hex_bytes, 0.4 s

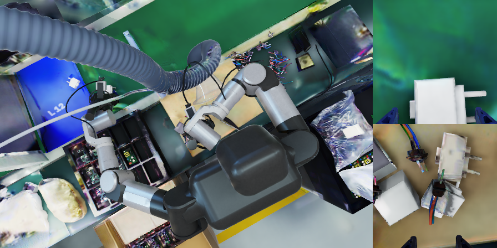R 65 1246 23, 0 99 12, 89 -5 45, 31. L -382 1352 209, -10 78 62, 99 12 0, 59. Camera 1383, 0 100 4, 100 0 0

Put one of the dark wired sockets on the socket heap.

80181E9DD8057F2804B2583C7F75B97FB7FE7FB6D3
